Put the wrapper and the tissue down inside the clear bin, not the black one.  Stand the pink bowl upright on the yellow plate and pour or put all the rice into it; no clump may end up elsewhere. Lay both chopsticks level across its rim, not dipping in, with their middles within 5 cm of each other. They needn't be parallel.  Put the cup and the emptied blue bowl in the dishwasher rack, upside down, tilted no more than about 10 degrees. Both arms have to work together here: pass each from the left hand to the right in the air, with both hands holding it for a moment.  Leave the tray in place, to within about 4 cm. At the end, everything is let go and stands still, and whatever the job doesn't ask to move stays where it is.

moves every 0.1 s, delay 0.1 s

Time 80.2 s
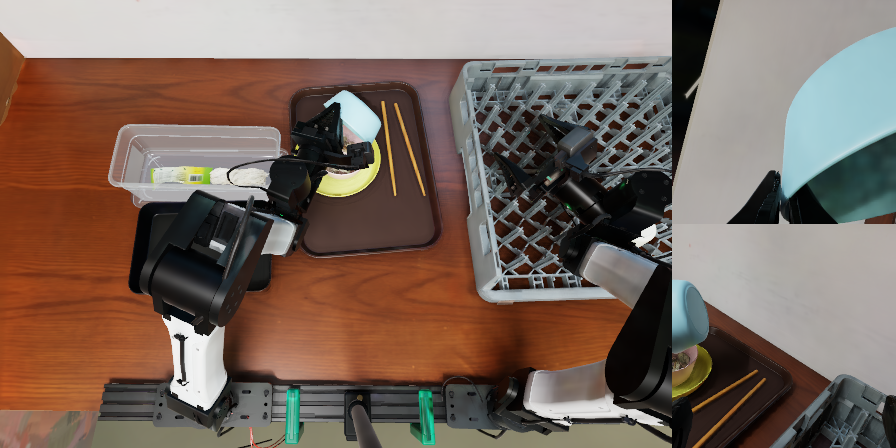C570 R573641340439503579577476560089 L500651361538489592527596500004

L499502500
hold
hold
R490502497500497499500 L501490498499500500496
R479504494499494499500 L501481497498501500496
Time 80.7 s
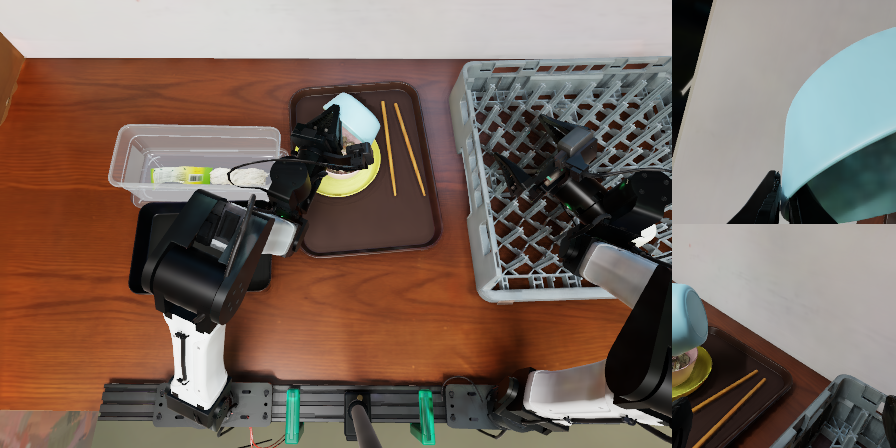C570 R573641340439503579577476560089 L499653361538491592527596498004

R467507491499490499500 L503474489495503498496
R458508487499487498500 L504461482495506495496
R464509487499489498500 L505461482497506494496
R464510484499489498500 L508467480496508493496
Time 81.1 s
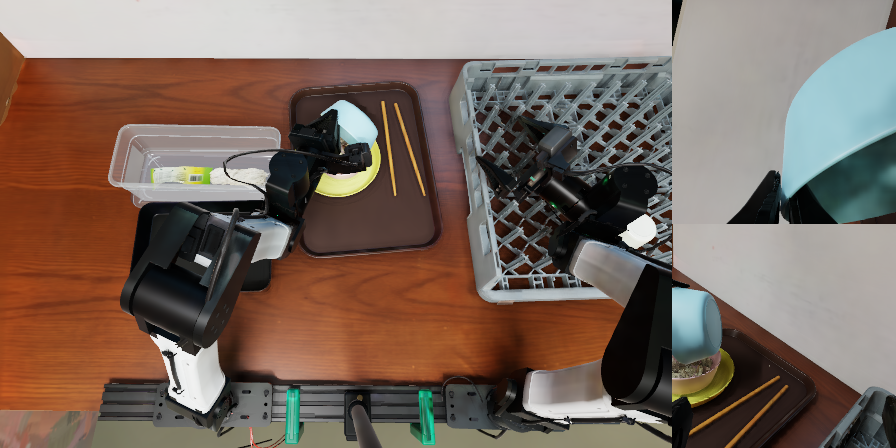C570 R564643339432504573571477567089 L499652358538502592526596487004

R461509483499488498500 L510476477492509493496
R464509484499489498500 L510479478493509494496
R463508483499488498500 L511474480496509493496
R462508483499488498500 L511476481496509493496
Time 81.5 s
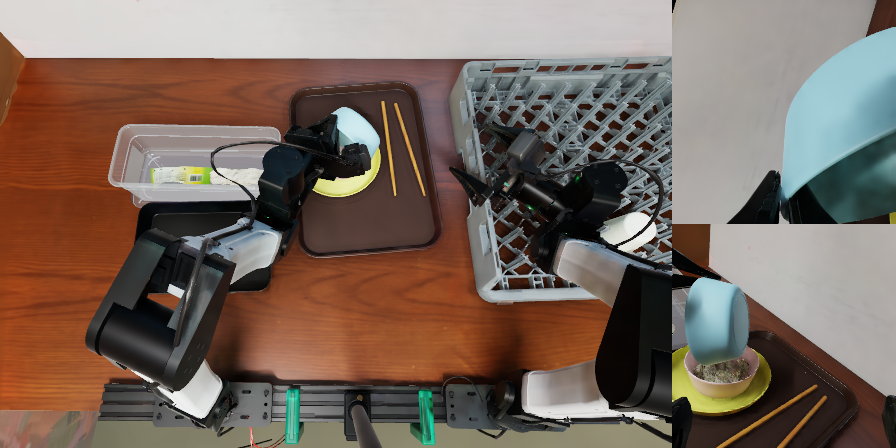C570 R553646336424507565562478575089 L499649353542511590530592475004

R465508483499489498500 L511480481496509494496
R469507484500490498500 L510479484497508495496
R474507486500491499500 L509480486499507496496
R476507486500492499500 L509481488500506496496
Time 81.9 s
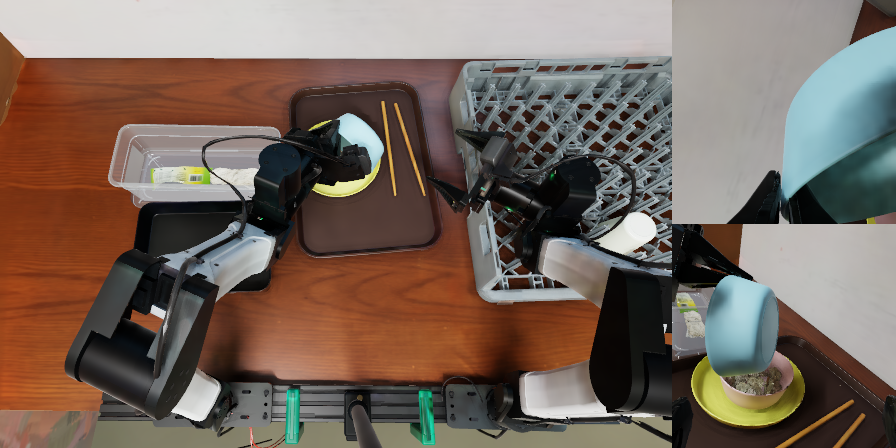C570 R542647334417508556553479582089 L500648350547517587532589466004

R480508488499493499500 L508481489501506496496
R486508490499495499500 L507483490501505497496
R488508491499496499500 L507484492502505498496
R489508491498496499500 L506484493502504498496
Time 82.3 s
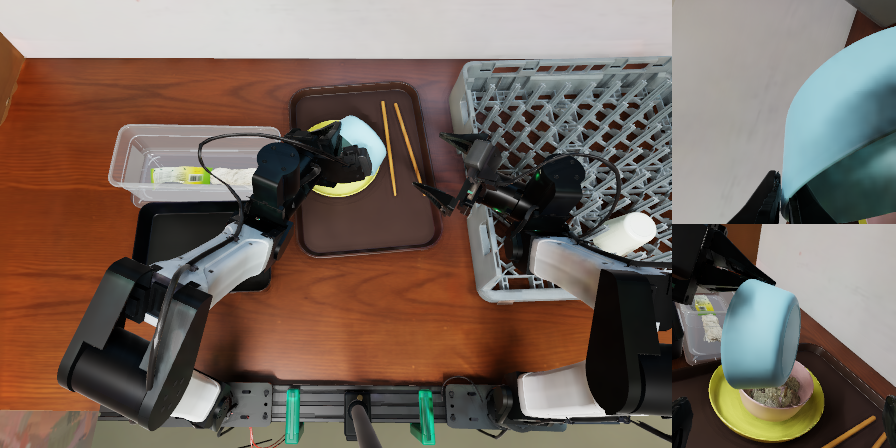C570 R536647332414509551548478585089 L501647348549518585533587463004

R489509491498496499500 L506485493502504498496
R489508492499496499500 L505484494503503498496
R489507493499496499500 L505485495503503498496
R490507493499496499500 L504493497
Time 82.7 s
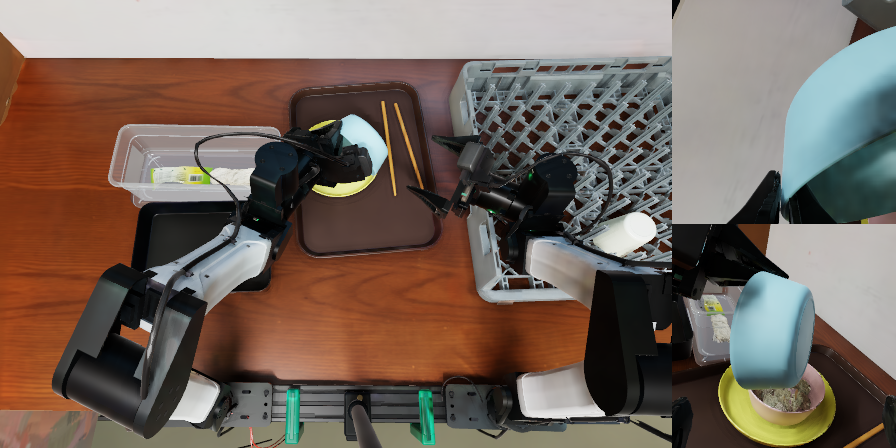C570 R534648330413510548545479587089 L501645347550516585533587464004

R493506494499497499500 L503498498
R496504496 L502499499
R497504496
R497503496
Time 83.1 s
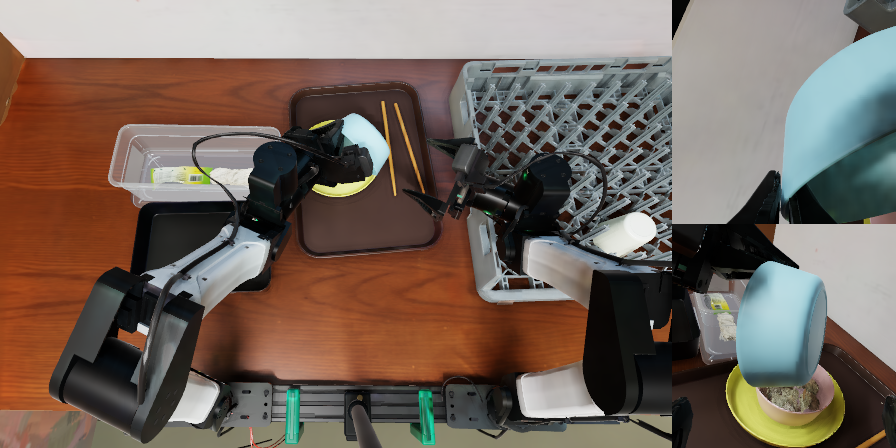C570 R532649330412511547544480588089 L502643347552515584533587464004

R497503496
R497503497
R498503497
R499502498
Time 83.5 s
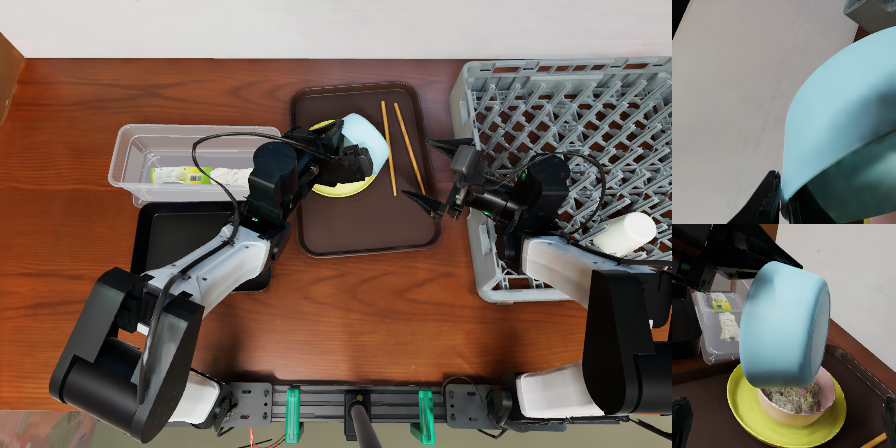C570 R532650329412511546543479588089 L502643347552515584533587464004

R500501498
R500501498
hold
hold
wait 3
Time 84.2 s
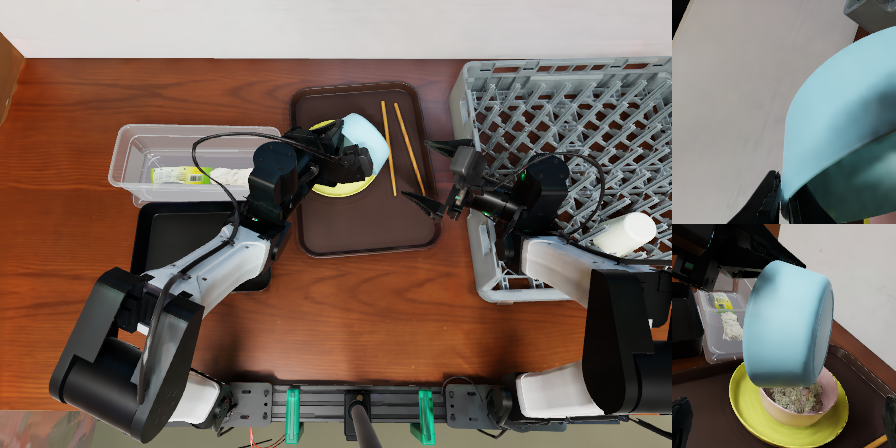C570 R531650329411511545542479588089 L502643347552515584533587464004

hold
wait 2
R493501505500498500500
R485503509499496500500
R479503513499496500500
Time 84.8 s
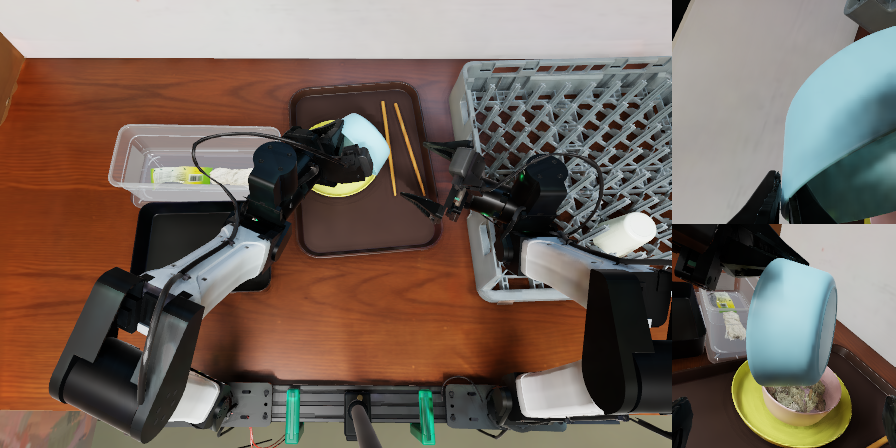C570 R530651329411511544541480589089 L502643347552515584533587464004

R478499517501497500500
R486496516
R489496517
R490495517502503501500
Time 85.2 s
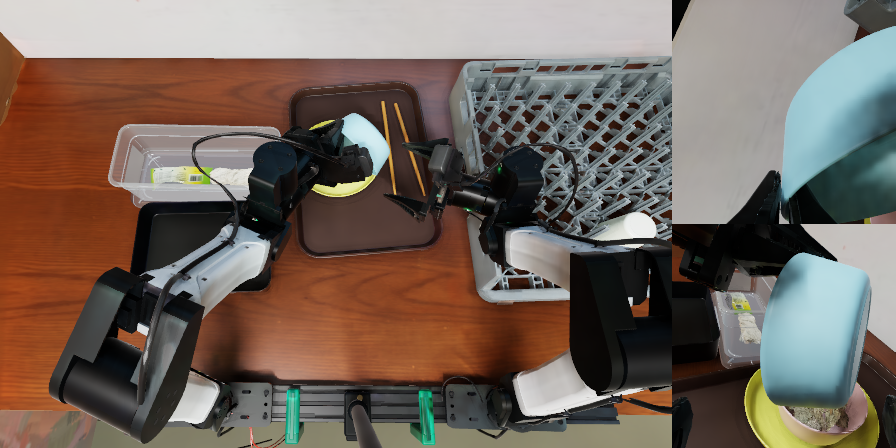C570 R523653330408512538535482592089 L502643347552515584533587464004

R489494517502503501500
R492494516502503501500
R494494516502503501500
R494494516502503500500
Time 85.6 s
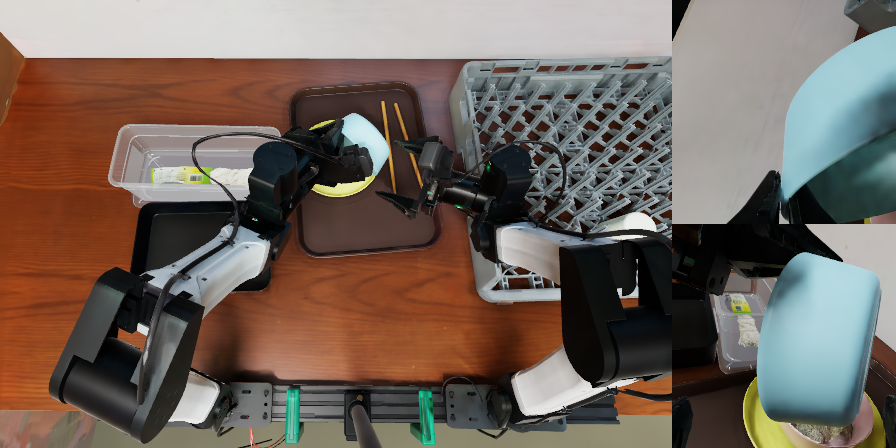C570 R520654331408512537535482592089 L502643347552515584533587464004

R493494515502503500500
R493493515502503500500
R494495514502503501500
R496495514502503501500
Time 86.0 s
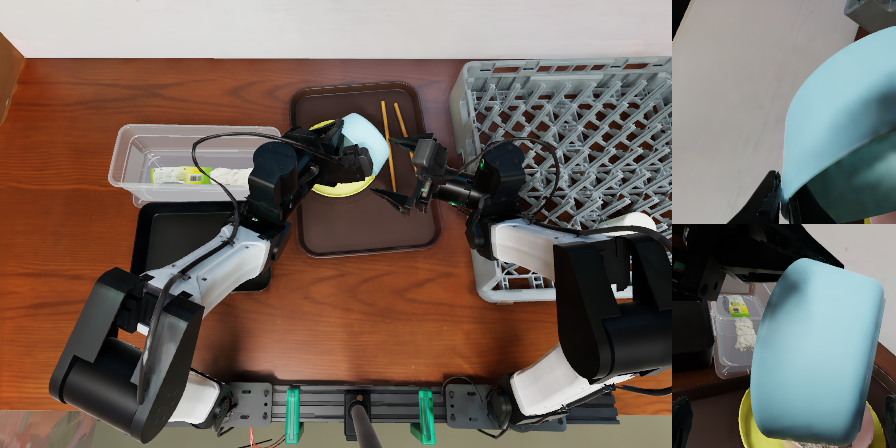C570 R518654332408512538535482592089 L502643347552515584533587464004

R499495513501503501500
R500493512502503501500
R500492512502503501500
R500493511502503500500
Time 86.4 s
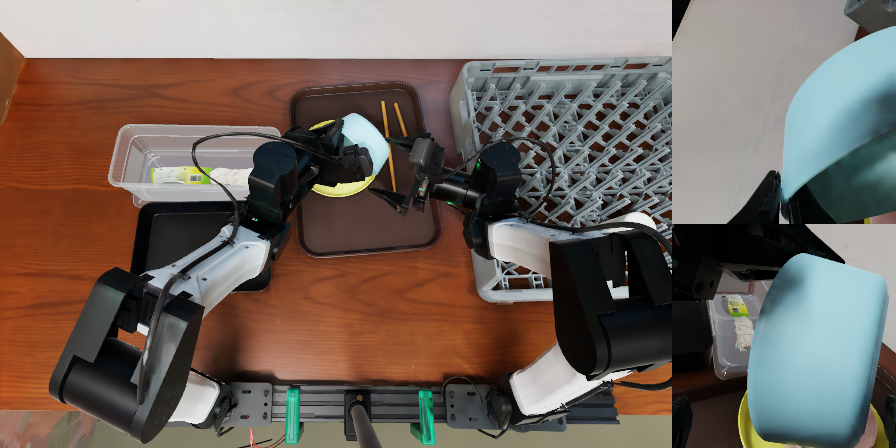C570 R517654333408513538535483592089 L502643347552515584533587464004

R500493511503503500500
R500495509
R500498505
R500499503
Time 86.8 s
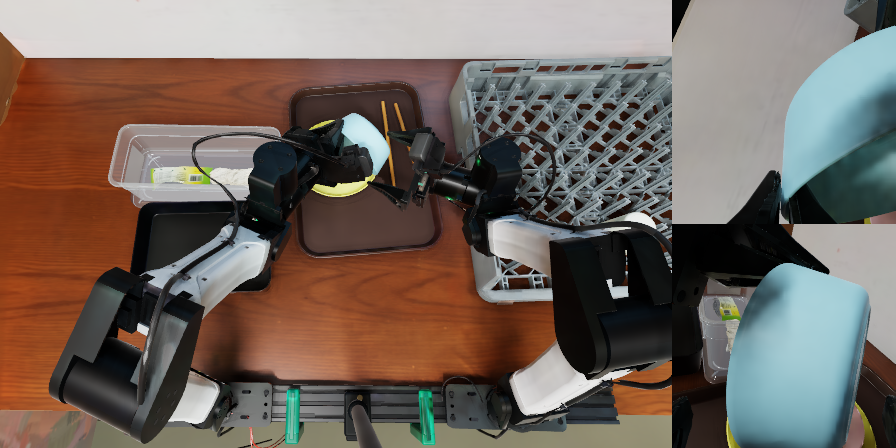C570 R517653335409512540537481591089 L502643347552515584533587464004

hold
hold
hold
hold
R500500499500499500460
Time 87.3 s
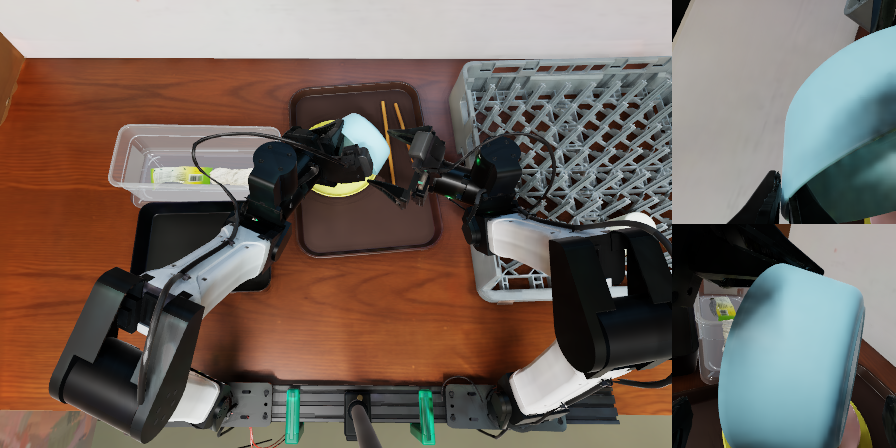C570 R517653336409512541538480590089 L502643347552515584533587464004

R500500499500499500460
R500500499500499500477
R500500500500500500489
R500500500500500500489
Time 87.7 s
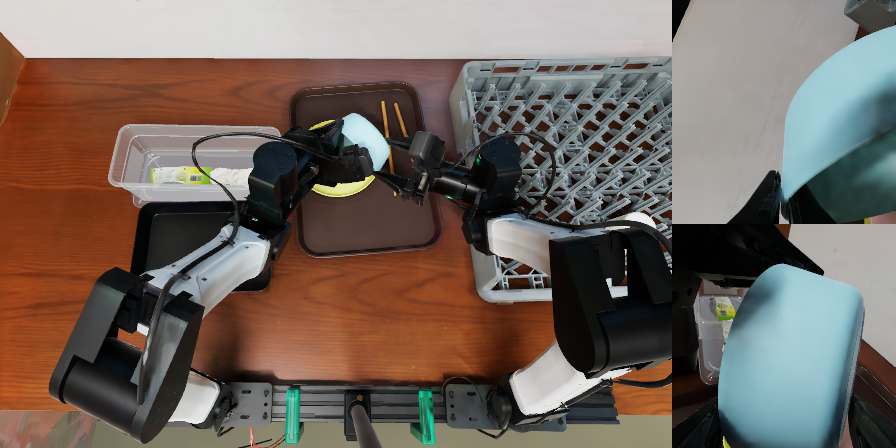C570 R517653336409512541538480590057 L502643347552515584533587464004

R500500500500500500489
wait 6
L500500500500500500523
L500500500500500500523
L500500500500500500515
hold
